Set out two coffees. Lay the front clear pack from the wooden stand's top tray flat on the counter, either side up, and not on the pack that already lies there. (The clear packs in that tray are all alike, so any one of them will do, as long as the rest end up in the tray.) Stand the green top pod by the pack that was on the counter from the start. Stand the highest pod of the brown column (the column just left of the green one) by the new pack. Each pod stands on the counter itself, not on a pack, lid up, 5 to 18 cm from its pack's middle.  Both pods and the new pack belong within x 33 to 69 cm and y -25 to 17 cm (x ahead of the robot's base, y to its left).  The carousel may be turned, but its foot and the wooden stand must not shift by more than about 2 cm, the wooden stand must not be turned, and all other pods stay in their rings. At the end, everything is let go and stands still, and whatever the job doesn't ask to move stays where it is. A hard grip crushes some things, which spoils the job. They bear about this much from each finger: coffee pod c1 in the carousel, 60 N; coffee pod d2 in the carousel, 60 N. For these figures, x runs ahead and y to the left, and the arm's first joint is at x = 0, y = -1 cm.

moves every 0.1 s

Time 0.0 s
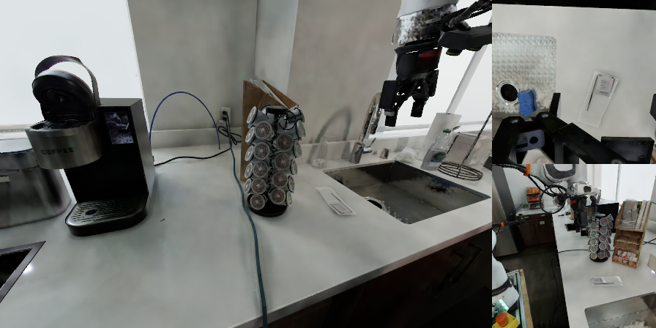C524 R597524365521598503410521462088e641433260

R492495510502496504500
R483490520504492507500
R475486530506488511500
R470482536506486513500
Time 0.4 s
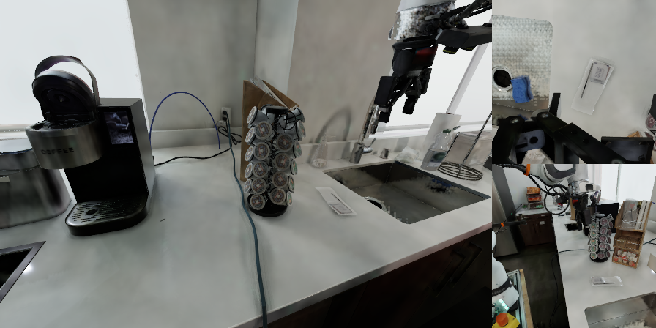C524 R593522370515599508412517456088e641433261

R471483535505487513500
R470483537505486513500
R468483539506485513500
R470485537505486512500
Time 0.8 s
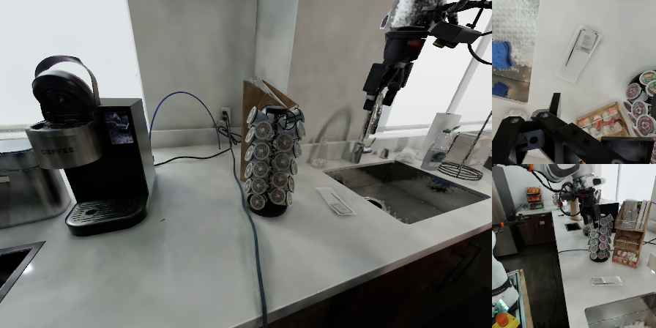C524 R585518379501599515417509446088e641433264

R469484538506486512500
R468484540506486512500
R469484538506487512500
R468484540506486512500
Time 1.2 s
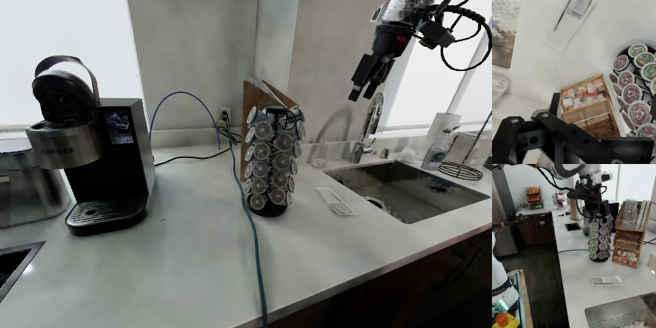C524 R577514388487597520424503436088e639433268

R467484542506486512500
R469484540506486511500
R468484542507486511500
R467484544507486512500
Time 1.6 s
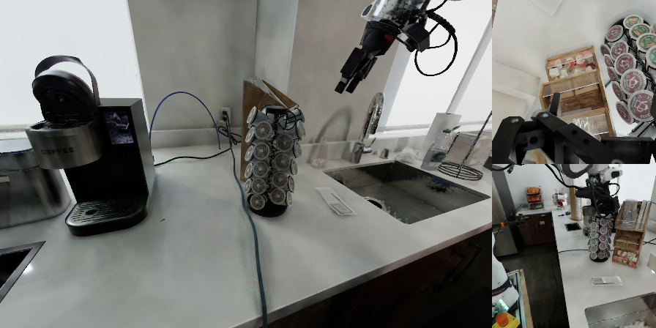C524 R569510398473593523433498426088e636434275

R468485542507487512500
R467485544507486512500
R466484545508486512500
R467484545508486511500
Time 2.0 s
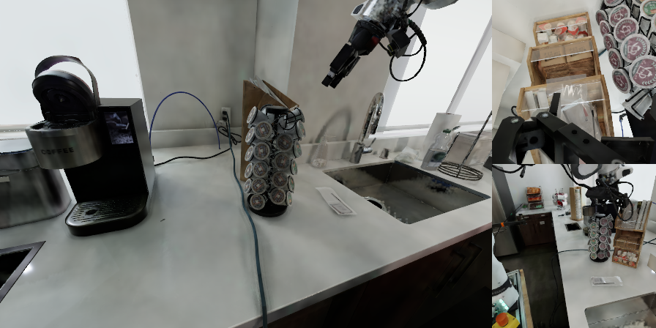C524 R560506407458588523443495418088e632435282

R466484546508487511500
R466485547508487511500
R467486545508487510500
R476489536506490507500
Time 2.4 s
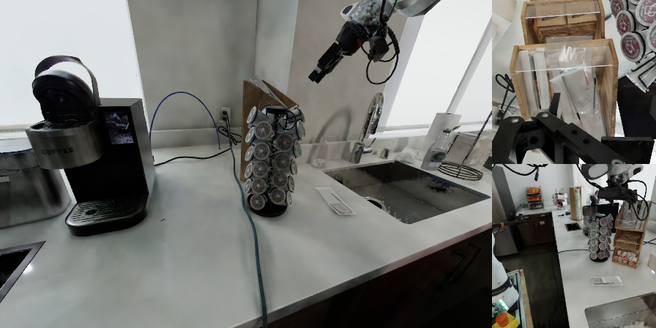C524 R551503418446581524454495411088e627438290

R480490532505491506500
R482490527504492506500
R484489524503492506500
R485490522503493506500
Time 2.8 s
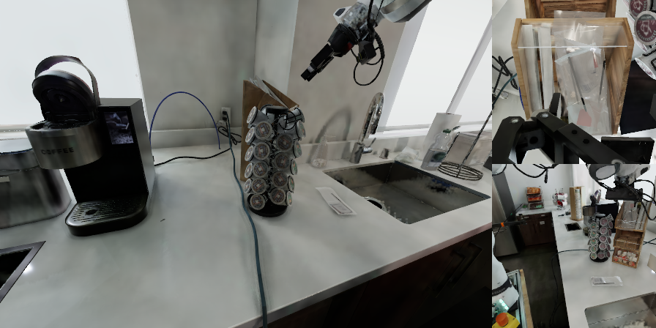C524 R547502424441577523460496409088e624441296

R487491519502493505500
R488491517502494504500
R489492515502495504500
R490492514502495504500
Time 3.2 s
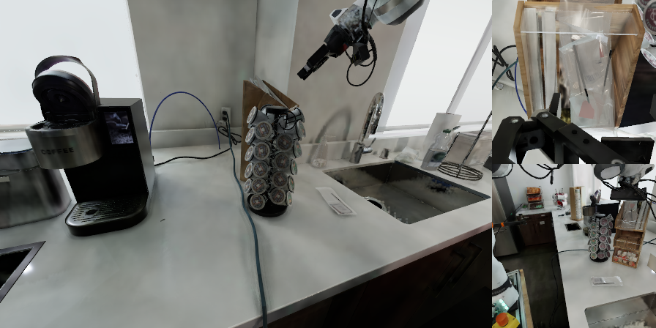C524 R544501427438575522463496407088e622443300

R490492513502495504500
R492492513502495503500
R494493511501496503500
R495494508501497502500
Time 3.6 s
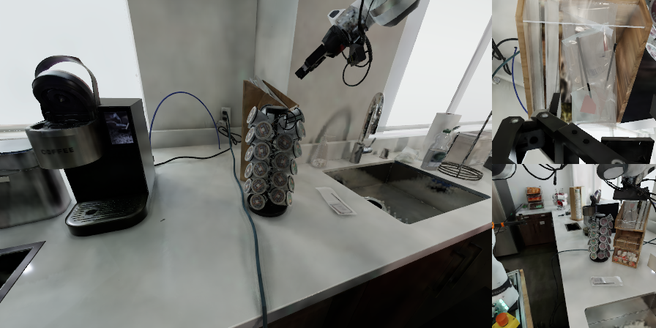C524 R542500429435573521466496406088e621445302

R496494506501498502500
R497494505
R497494504
R498494504
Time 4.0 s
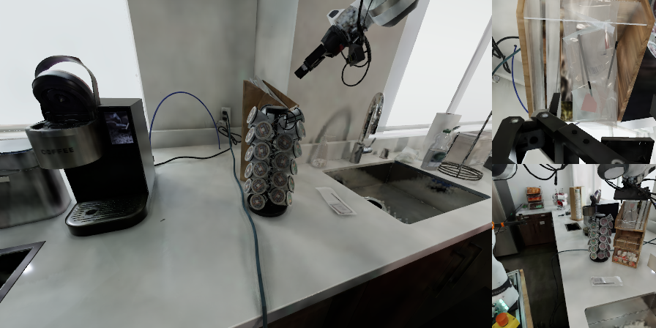C524 R542500430435573521467497406088e621445303

R498496504
R499498503
R499499502
hold
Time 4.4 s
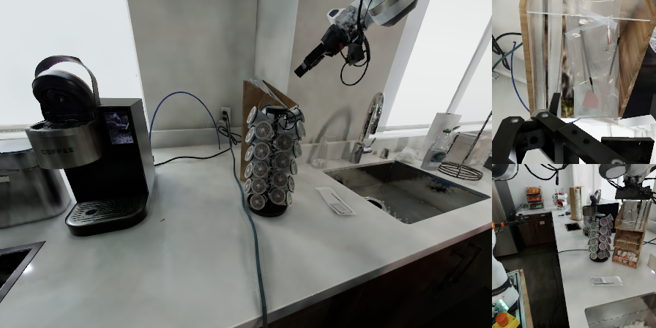C524 R542499431434572520468497405088e621446304

hold
hold
hold
hold
R491505501500499500487
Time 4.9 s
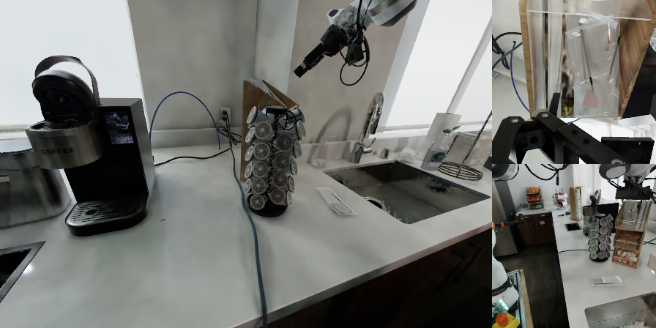C524 R541499431434572520468497405087e620446305

R482510504499499500487
R470516508499498500489
R462521511
R464520513
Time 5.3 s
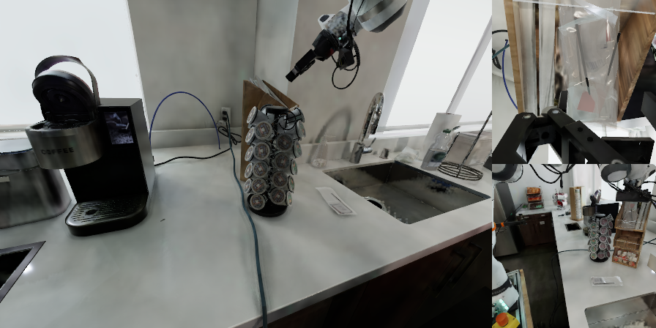C524 R534503431433572517471496404075e618449308

R466520513500500500500
R470517514
R474514514
R479511512
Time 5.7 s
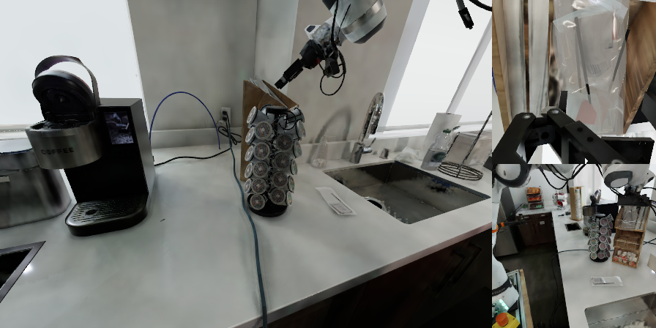C524 R526509433433572515473495404075e614453312

R482509511501503500500
R485507509501503500500
R487506508501503500500
R488506508501503500500
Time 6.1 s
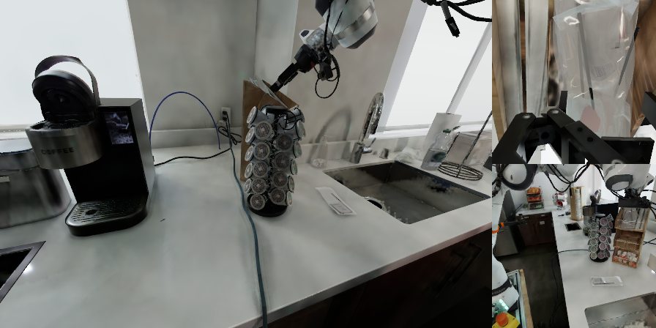C524 R523512434433572515474495404075e612456315

R488506507501504500500
R488506507501504500500
R488506507501504500500
R491503506501503500500
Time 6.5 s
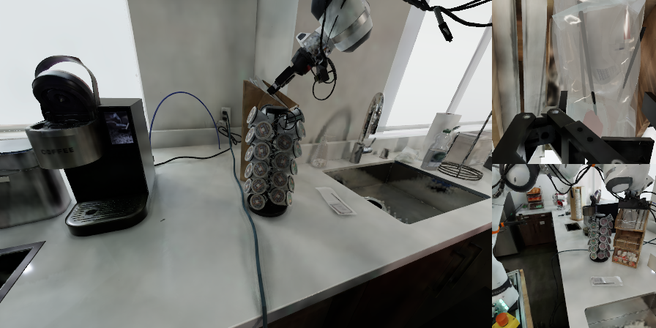C524 R521514435433572515474495404075e611457316

R493501505501503500500
R495500505501503500500
R496499504500504500500
R496499504500504500500
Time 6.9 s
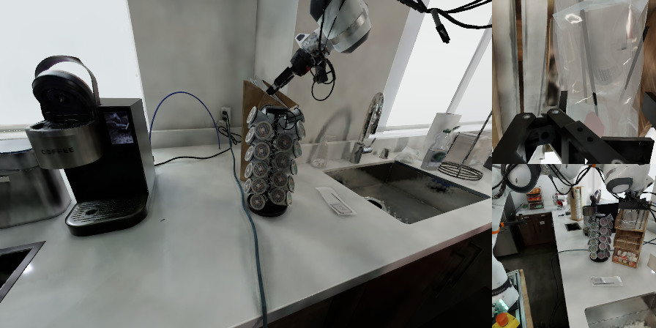C524 R520514435432572515473495404075e611458316

R496499504500503500500
R496500503
R497500502
R499501502
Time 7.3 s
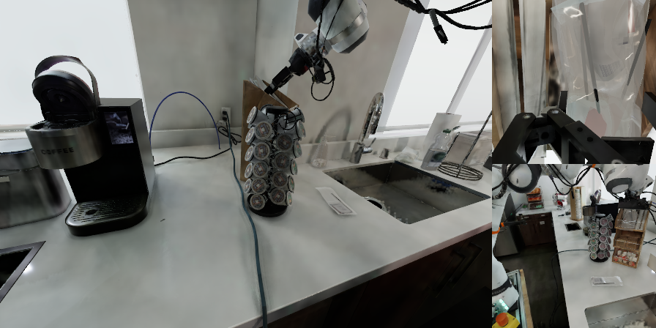C524 R519514436432572516471495404075e610458316

hold
R502501501
R503500501
hold
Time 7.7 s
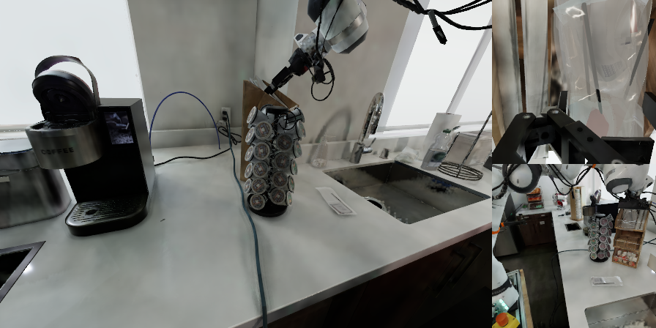C524 R519514437433572517471495404075e610459316

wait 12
R500500498
hold
hold
hold
hold
hold
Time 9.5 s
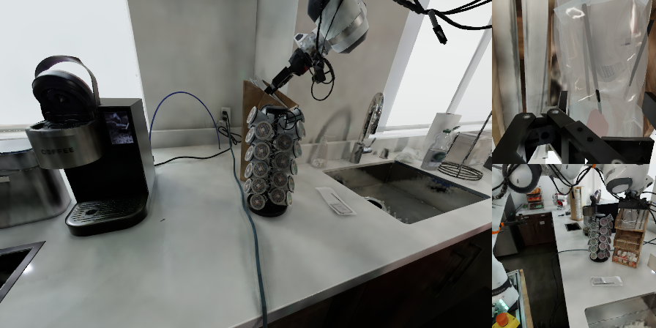C524 R519514436433572517471495404075e610459316

R500500499500500500475
R500500499500500500475
R500500499500500500477
R500500499500500500486
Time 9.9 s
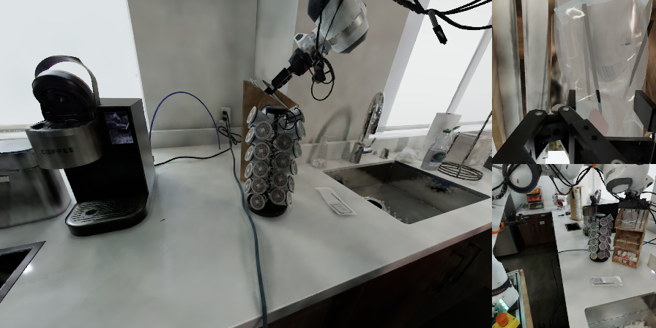C524 R519514436433572517471495404060e610458316

R500500499500500500490
R500500499500500500491
R500500499500500500492
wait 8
R498493500
R496486501
R494472502
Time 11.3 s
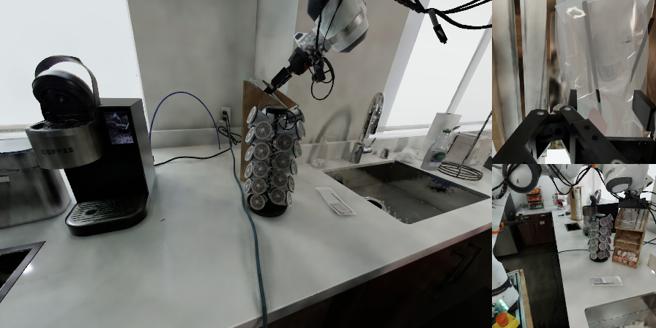C524 R518513436433572517471495404058e610458316

R492459504
R494448505
R497443505
R500458506
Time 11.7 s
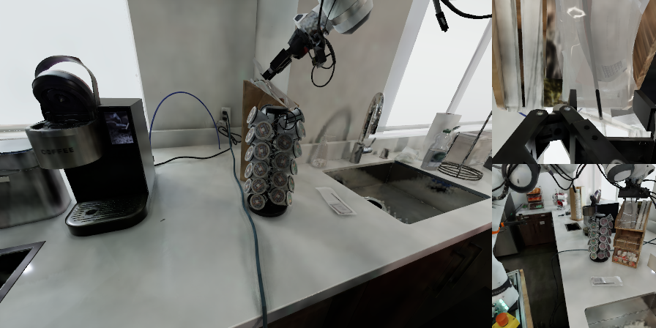C524 R517499436433572517471495404059e610458316

R501476506
R501491507
R501499507
R501501507
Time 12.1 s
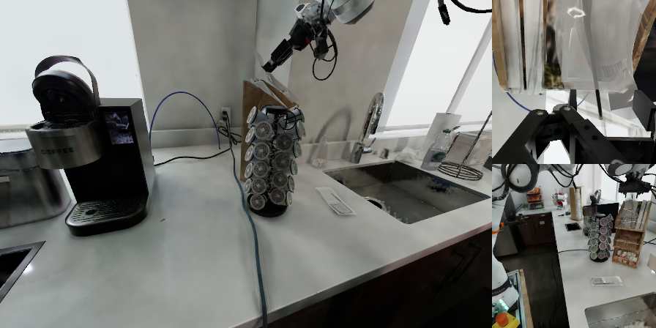C524 R517495435433572517471495404059e610458316

R501500507
R500500507
R499500506
R499500504
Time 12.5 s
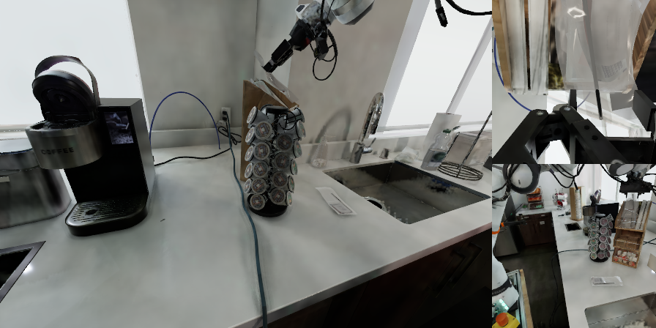C524 R517495437433572517471495404059e610459317

R499500502
hold
hold
hold
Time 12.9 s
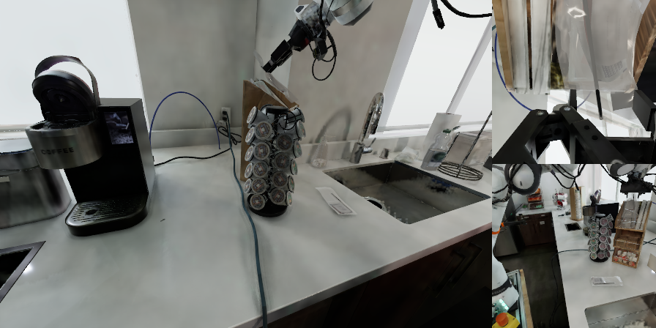C524 R517495438433572517471496404058e610460318

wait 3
R508501492498504499490
R515501485497507497490
R526502475494511494490
R535501466493514492490
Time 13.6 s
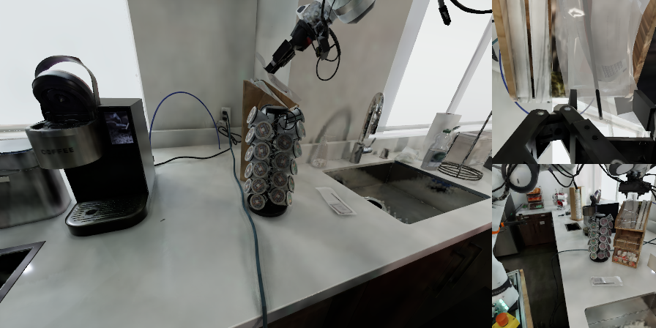C524 R520496436437576518465493407058e611457315

R534500464494514493490
R537501459493515493490
R539504457493516493490
R537506459493515494490
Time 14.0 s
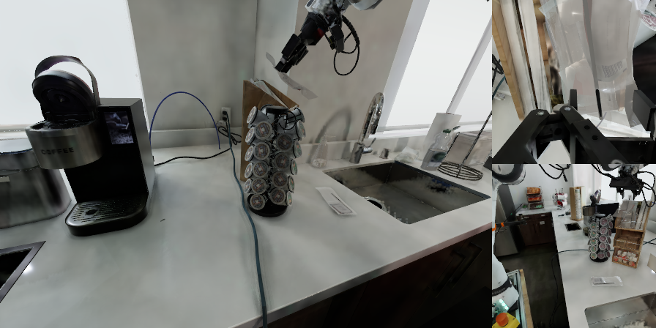C524 R529495428446582520452489413058e614449306

R538508457493515494490
R539509456493515493490
R536509459494514494490
R535511457494514494490
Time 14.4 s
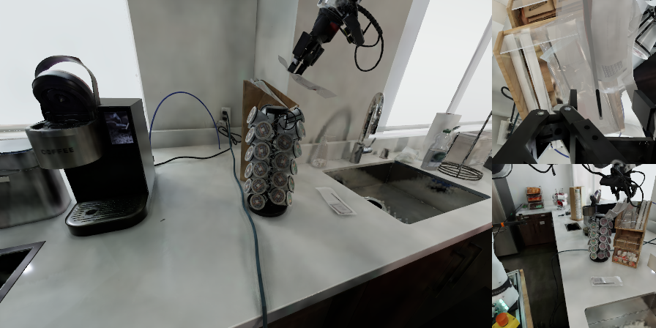C524 R539497419456588520439488422058e619443297

R535514456493515494490
R532515458494514494490
R532518457493514494490
R532520455493514494490
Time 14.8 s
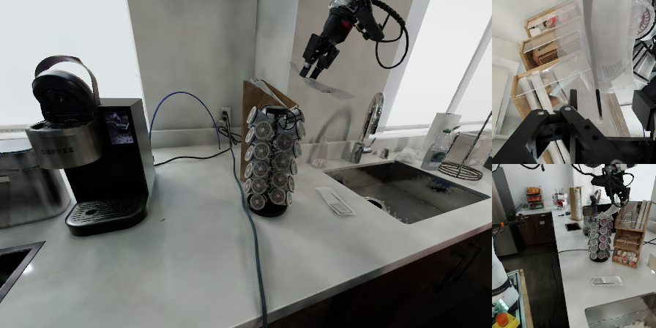C524 R548500411467592520427488433058e624439290

R531521456493513495490
R530525454493513495490
R529528453492513494490
R528531453492512494490
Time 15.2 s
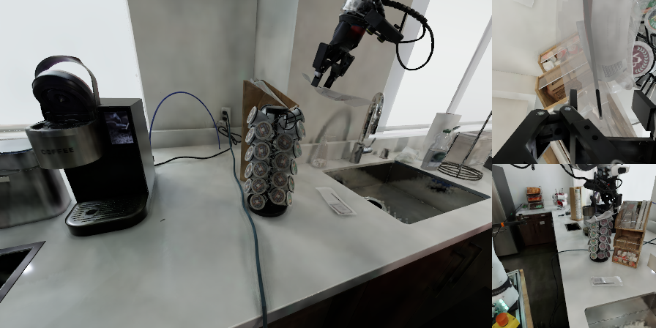C524 R556506404475595518418489444058e628437285

R525534453493512494490
R522537454493511495490
R520539454493511495490
R514528464495507497490
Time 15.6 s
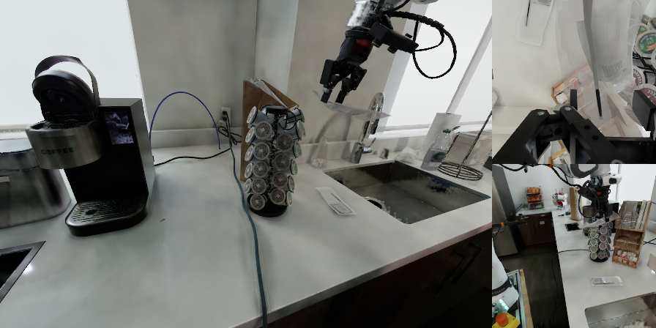C524 R563517393485598512410492457058e631435281

R512530467496506497490
R510533468497506498490
R511540466497507497490
R508531472498505498490
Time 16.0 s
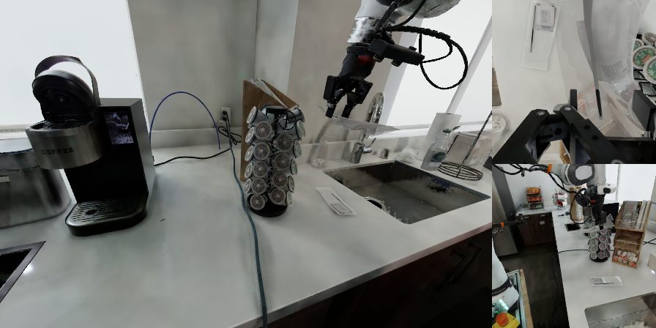C524 R567526387490599508407494464058e632435280

R506534473499505499490
R504536474499505499490
R504542473499505499490
R503533477499504499490
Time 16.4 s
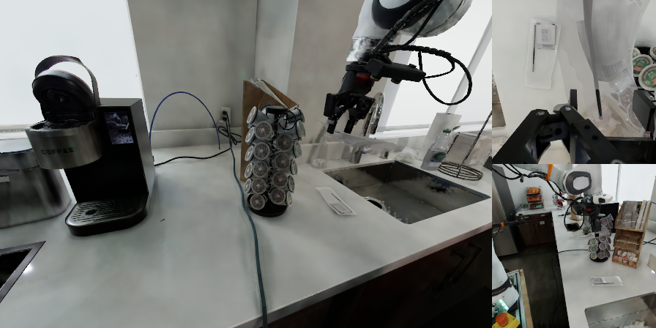C524 R568536381494600506405496470058e632435279

R502536478499503499490
R500539480499503499490
R499547480499504499490
R499538484
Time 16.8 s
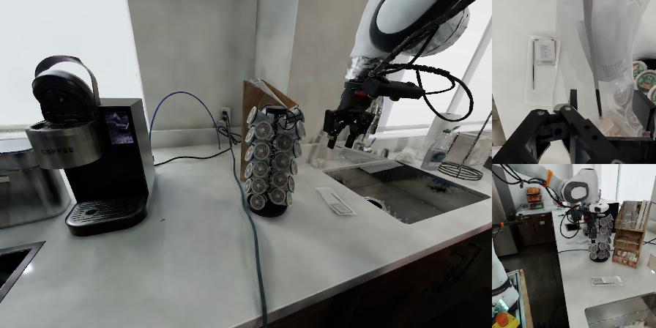C524 R569546377496600504403497474058e631435280

R499541484500502499490
R498542483500503499490
R498547481499503499490
R498538483
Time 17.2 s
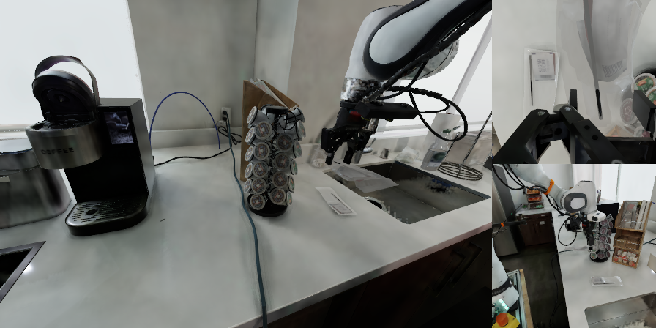C524 R569557374498600502403498477058e628436283

R498540484500502500490
R497542484500502500490
R497544483500503500490
R496549482499503500490
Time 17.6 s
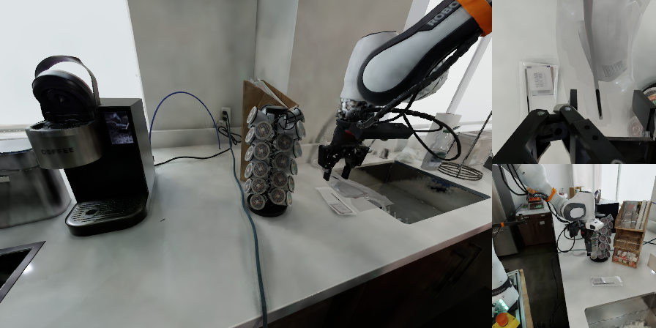C524 R568568371500600501402500480058e624438287

R495552483499503500490
R495546485
R494547486
R494548487499502501490
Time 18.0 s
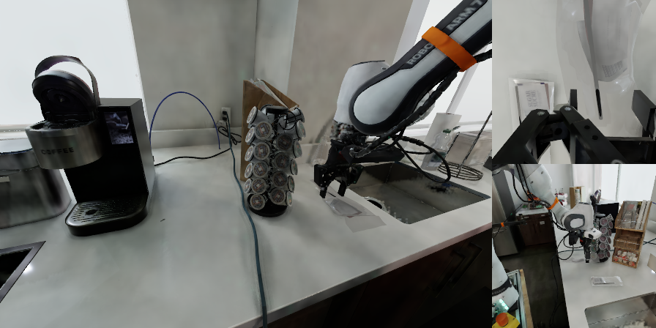C524 R568581369501600500402501482058e618441293

R494539488
R494538489
R494535491
R494532492
